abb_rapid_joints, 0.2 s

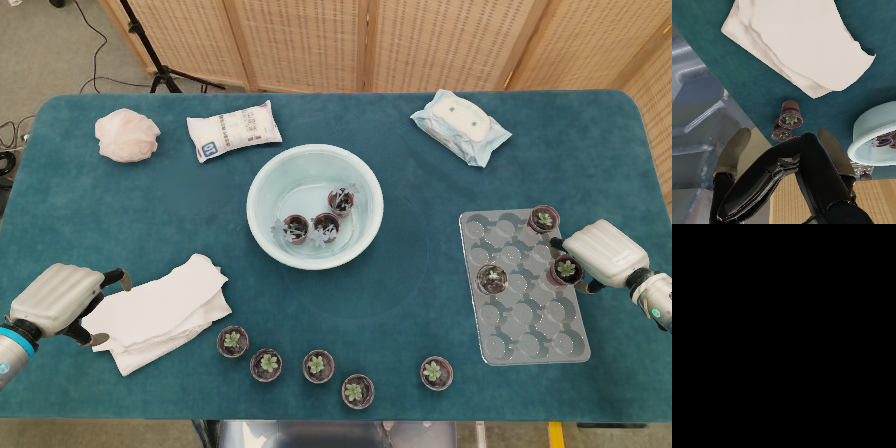R joints 35 -70 -12 -58 -96 58 20, 402 -433 92, -11 23 -97, 90 44 0, 51, tips -20 91 123, -36 132 143, -29 81 87, -42 78 75, -55 82 61. L joints 2 -58 -56 -105 127 3 -29, 359 327 177, -18 -49 -85, 94 -33 0, 69, tips 33 80 127, 49 138 137, 46 76 89, 53 76 66, 69 76 56. Camera 209 -26 859, 37 0 -93, -6 -100 -2
T_ROB_R: MoveAbsJ [35.1,-69.8,-12.2,-57.7,-95.5,57.8,20.0], vmax, fine, tool0;
T_ROB_R: g_MoveTo 50.5;
T_ROB_R: Set_thumb [-20.3,91.0,123.4];
T_ROB_R: Set_index [-36.3,132.4,143.5];
T_ROB_R: Set_middle [-29.2,80.5,87.2];
T_ROB_R: Set_ring [-41.8,77.7,74.6];
T_ROB_R: Set_little [-55.1,81.8,60.8];
T_ROB_L: MoveAbsJ [1.8,-58.2,-56.3,-105.3,126.8,2.8,-29.4], vmax, fine, tool0;
T_ROB_L: g_MoveTo 68.5;
T_ROB_L: Set_thumb [32.9,80.1,127.2];
T_ROB_L: Set_index [48.7,138.2,137.0];
T_ROB_L: Set_middle [46.5,76.0,88.8];
T_ROB_L: Set_ring [53.4,76.3,66.1];
T_ROB_L: Set_little [68.5,75.6,55.9];

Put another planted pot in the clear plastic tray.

T_ROB_R: MoveAbsJ [34.8,-70.6,-12.3,-56.4,-95.8,58.2,20.5], vmax, fine, tool0;
T_ROB_R: g_MoveTo 38.7;
T_ROB_R: Set_thumb [-20.3,90.9,123.4];
T_ROB_L: g_MoveTo 73.7;
T_ROB_L: Set_thumb [32.7,80.8,126.7];
T_ROB_L: Set_index [48.7,138.0,137.0];
